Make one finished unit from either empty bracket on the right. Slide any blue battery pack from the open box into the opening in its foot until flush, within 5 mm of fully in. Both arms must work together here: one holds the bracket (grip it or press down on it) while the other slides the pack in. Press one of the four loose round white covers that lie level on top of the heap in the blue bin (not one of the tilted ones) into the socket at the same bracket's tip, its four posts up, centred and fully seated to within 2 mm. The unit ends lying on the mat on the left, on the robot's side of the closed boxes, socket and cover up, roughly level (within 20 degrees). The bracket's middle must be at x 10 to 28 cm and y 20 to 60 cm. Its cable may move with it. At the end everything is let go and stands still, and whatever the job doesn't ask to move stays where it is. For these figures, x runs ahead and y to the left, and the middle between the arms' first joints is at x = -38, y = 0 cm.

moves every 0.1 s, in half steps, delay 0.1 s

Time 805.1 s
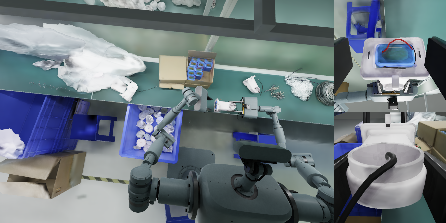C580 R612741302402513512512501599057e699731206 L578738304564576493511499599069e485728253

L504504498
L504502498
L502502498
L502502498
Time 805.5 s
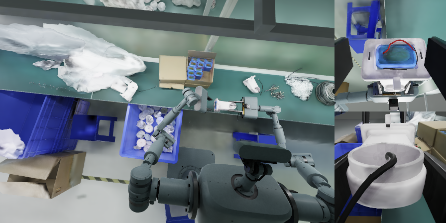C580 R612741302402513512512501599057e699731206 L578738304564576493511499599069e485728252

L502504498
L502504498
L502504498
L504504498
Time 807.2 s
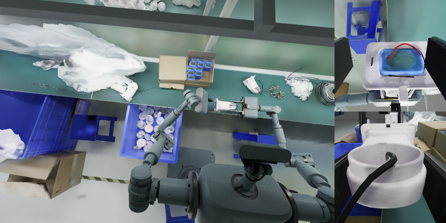C580 R612741302402513512512501599057e699731206 L580742302564576493511499599069e485730250

L504502498
L504504496
L502504498e490500501
L502504498e490500503
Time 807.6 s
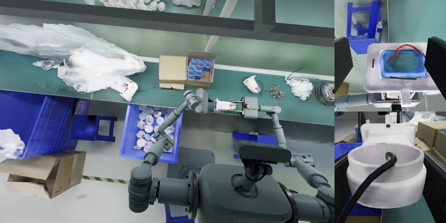C580 R612741302402513512512501599057e699731206 L581742301565576493512499599069e485730250

L502504498
L502504498
L502502498
L504502498
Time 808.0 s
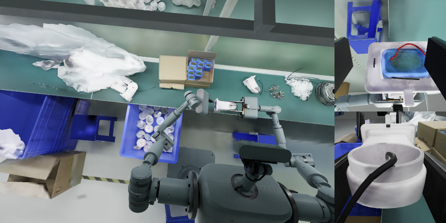C580 R612741302402513512512501599057e699731206 L581742301564576493512499599069e485730250

L504502500
L504502498
L504502498
L504502498
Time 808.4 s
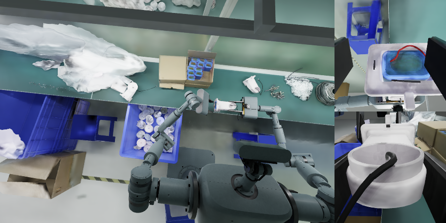C580 R612741302402513512512501599057e699731206 L582743301564576493512499599069e485730249

L504504498
L504504498
L504502498
L504502498
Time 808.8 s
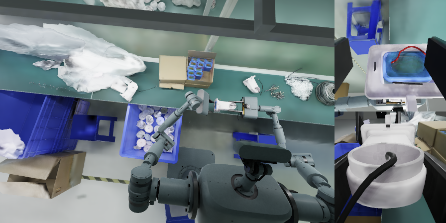C580 R612741302402513512512501599057e699731206 L582744301564576493512499599069e485730249

L504502498
hold
L504500500
L506502499
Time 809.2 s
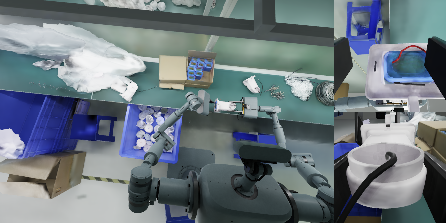C580 R612741302402513512512501599057e699731206 L583744300564576493512499599069e485730249

L506500499
L504500500
L504500500
L506500497
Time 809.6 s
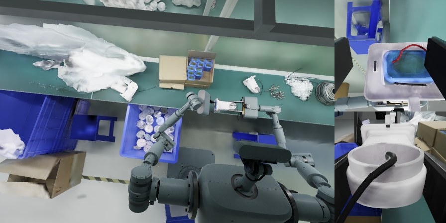C580 R612741302402513512512501599057e699731206 L584744300564576493512499599069e486730249

L506500497
L504500500
L504500500
L506500499
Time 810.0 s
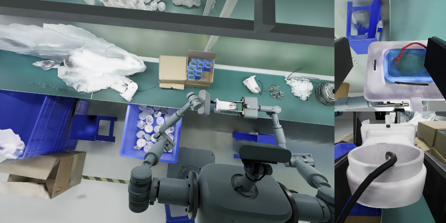C580 R612741302402513512512501599057e699731206 L585744300564576493512499599069e486730249

L506500499
hold
L504500500
L504498500
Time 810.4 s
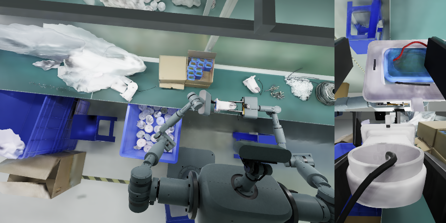C580 R612741302402513512512501599057e699731206 L586745300564577493511499599069e487730249

L504498500
L506500499
L504500498
L504500498
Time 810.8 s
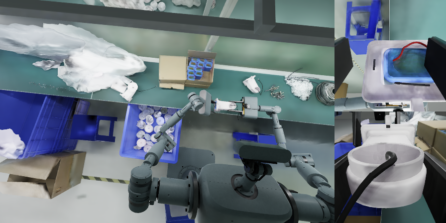C580 R612741302402513512512501599057e699731206 L586745300564577494511499599069e487730249

L506500497
L506498499
L504498500
L500500500
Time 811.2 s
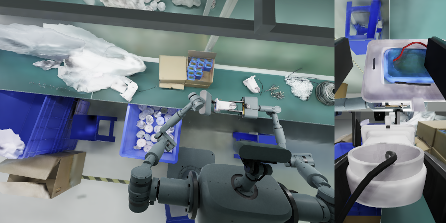C580 R613741302402513512512501599057e699731206 L587745300564577494510500599069e488730249

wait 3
L490500501
L478500503
L484500502
L487496506
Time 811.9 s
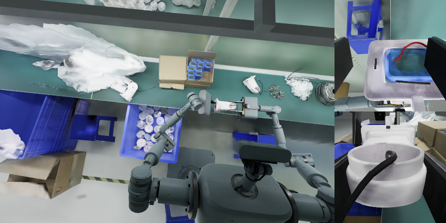C580 R612741302402513512512501599057e699731206 L585745300564576493512499599069e486730249

L481492508
L479490511
L489494505
L491494507
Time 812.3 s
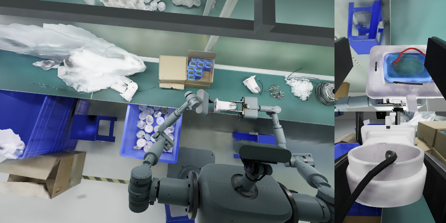C580 R612741302402513512512501599057e699731206 L582744301564576493512500599069e485730249

L489492507
L487492510
L489492507
L489492507
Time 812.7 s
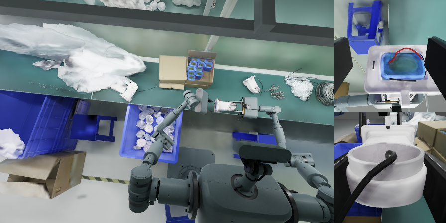C580 R612741302402513512512501599057e699731206 L579743302564576492512500599069e483730250

L491494507
L491494507
L493494505
L495494505
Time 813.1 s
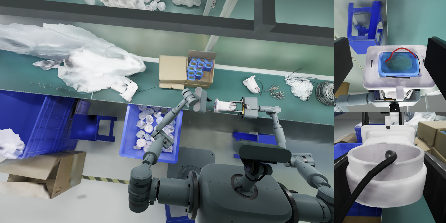C580 R612741302402513512512501599057e699731206 L577741303564576492512500599069e483729252

L495496505
L495496505
L495496505
L496496502
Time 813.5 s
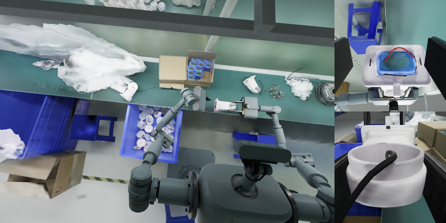C580 R612741302402513512512501599057e699731206 L576740304564576493512500599069e482729252

L496498502
L496498502
L496498502e510502497
L496498502e509502495
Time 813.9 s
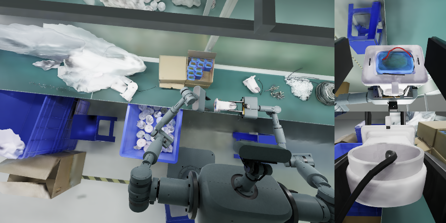C580 R612741302402513512512501599057e699731206 L575740305564577493512500599069e482728253

L498496502
L496496502
L496498502
L496498502
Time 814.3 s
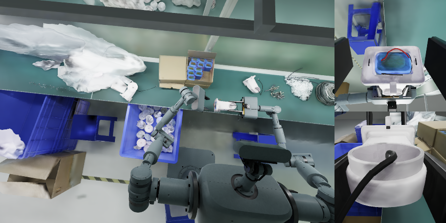C580 R612741302402513512512501599057e699731206 L574740305564577493512500599069e482728252

L496498502
L498498502
L498496502
hold
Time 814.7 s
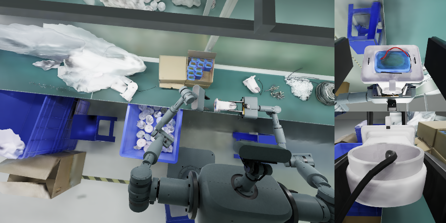C580 R612741302402513512512501599057e699731206 L574739306564576493512500599069e482728253

hold
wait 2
L483522496496496504500e493508489
L439578481487490512500e473528459
L384642457479482523500e446550422
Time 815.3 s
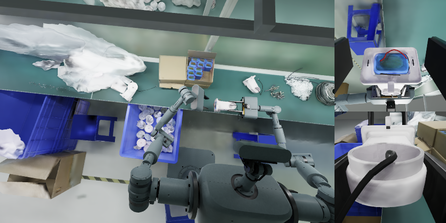C580 R612741302402513512512501599057e699731206 L568744305562578492509503600069e478731247

L336690423470476534500e426558386
L301710381463474541500e413556361
L282698346461476545500e407542348
L280670327463480547500e409524348
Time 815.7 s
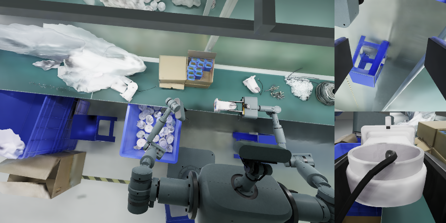C580 R612741302402513512512501599057e699731206 L527786282539590480486527595069e463740224

L303626332467486542500e420508366
L342584356474490533500e437498395
L405544411484494520500e462494434
L466516464493498509500e487498475
